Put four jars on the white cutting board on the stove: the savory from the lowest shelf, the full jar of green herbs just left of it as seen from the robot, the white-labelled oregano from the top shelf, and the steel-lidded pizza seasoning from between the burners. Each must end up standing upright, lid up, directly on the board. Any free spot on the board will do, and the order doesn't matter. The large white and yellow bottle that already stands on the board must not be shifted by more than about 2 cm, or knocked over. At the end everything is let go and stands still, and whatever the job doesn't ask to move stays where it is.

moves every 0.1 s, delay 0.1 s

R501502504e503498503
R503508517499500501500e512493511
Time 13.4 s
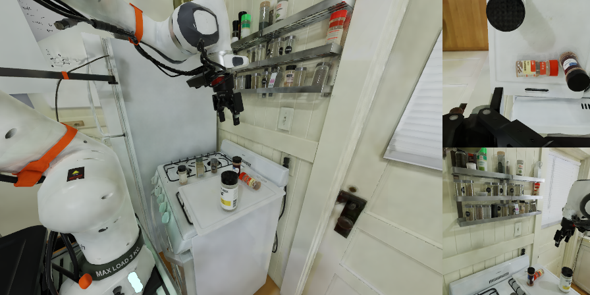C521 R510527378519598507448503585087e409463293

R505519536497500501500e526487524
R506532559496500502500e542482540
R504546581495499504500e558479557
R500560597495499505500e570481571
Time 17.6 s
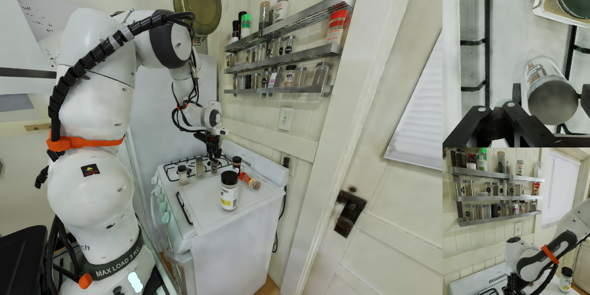C521 R490598445498600498444501583057e457470350

R503509502
R504509502
R504507502
R504505501
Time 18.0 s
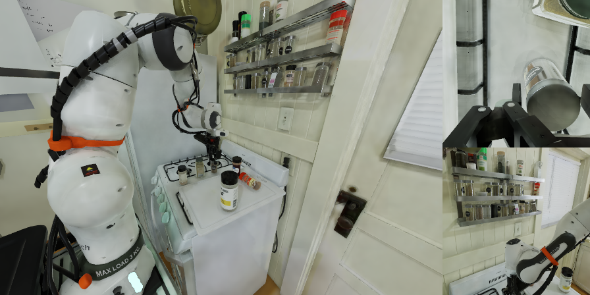C521 R490600445498600498444501583057e458471351

R504503501
R504501501502500498500
R504501501502500498500
R504501501
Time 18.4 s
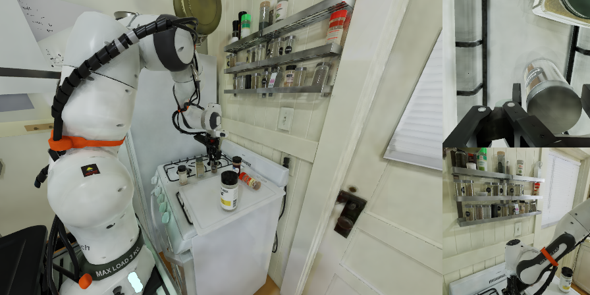C521 R490600445498600498444501583057e458472351

R503501500
R501501499
R500501498
R499501498
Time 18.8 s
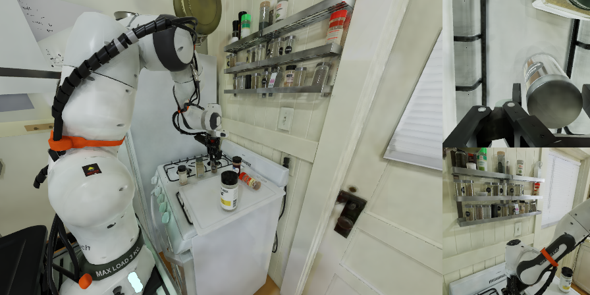C521 R491601446499600500444500583057e458472351

R499500498
hold
R500498499
R500498499
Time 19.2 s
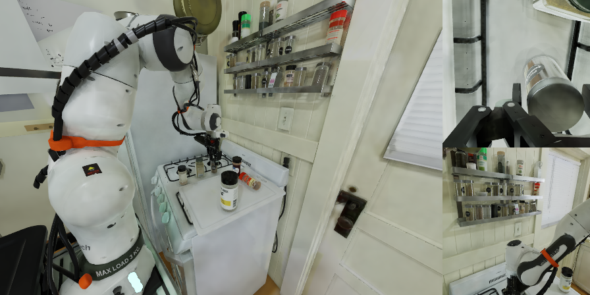C521 R491601446499600500444500583057e458472351

R500498499
R500498499
R500498499500500500460
R500498499500500500460
R500498499500500500460
R500498499500500500460
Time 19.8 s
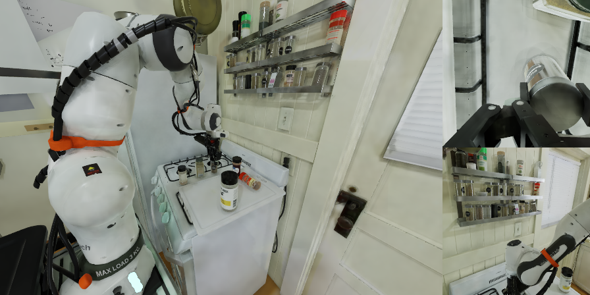C521 R491601446500600500444500583045e458471351

R500499499500500500460
R500499499500500500460
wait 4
R500490500
R500482500
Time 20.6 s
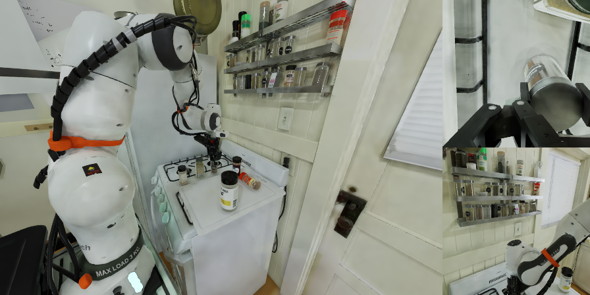C521 R491601445500600500444500583045e457471350

R500467500
R499455498
R501453488
R503456480
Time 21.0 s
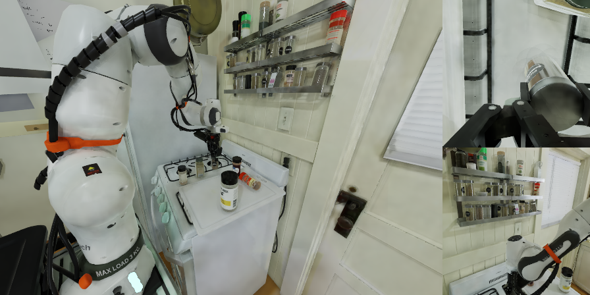C521 R492591445502600500445501583045e454468346

R506468468500499503490
R508480458499499504490
R509490451499498504490
R509495449499498503490
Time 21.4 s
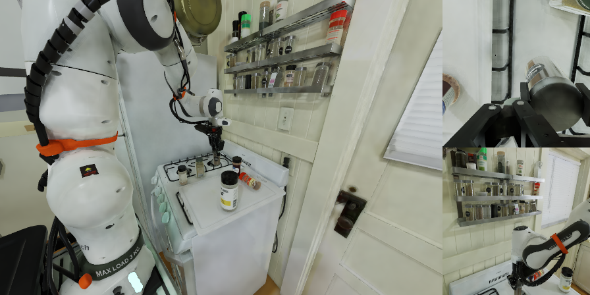C521 R496582436502600500445501584044e449463338

R509497450500498503490
R509498451500498502490
R510500453501498502490
R510502457502498502490
